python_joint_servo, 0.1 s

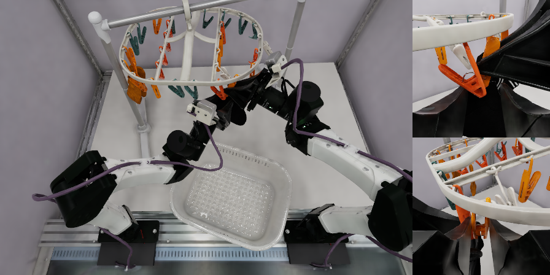R joints 26 75 51 37 -31 13, 336 -35 345, 51 84 18, 86 -49 -15, 18. L joints -53 89 41 71 -20 10, 322 -15 315, 79 -48 38, -52 -86 -1, 40. Camera -113 10 856, 49 4 -87, 0 -100 -4
right.servo_j([0.458, 1.317, 0.883, 0.646, -0.549, 0.236])
right.gripper.move(0.018)
left.servo_j([-0.928, 1.545, 0.714, 1.247, -0.343, 0.166])
left.gripper.move(0.040)

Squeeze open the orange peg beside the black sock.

right.servo_j([0.460, 1.315, 0.884, 0.641, -0.544, 0.232])
right.gripper.move(0.000)
left.servo_j([-0.927, 1.545, 0.731, 1.235, -0.343, 0.168])
left.gripper.move(0.021)
